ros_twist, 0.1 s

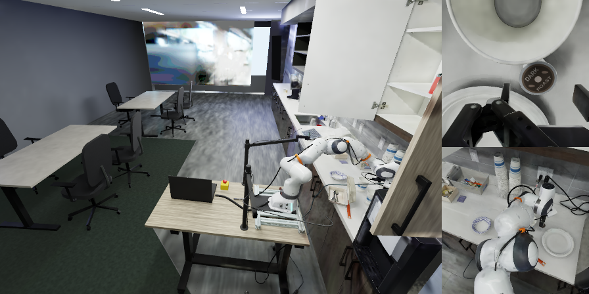R 712 80 86, -2 -8 -100, 100 5 -2, 72. Camera -340 -1300 1191, -13 88 -46, 99 15 0

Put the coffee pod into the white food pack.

twist: {linear: {x: -0.002, y: -0.004, z: -0.121}, angular: {x: 0.03, y: 0.03, z: 0.07}}
gripper: {position: 0.072}
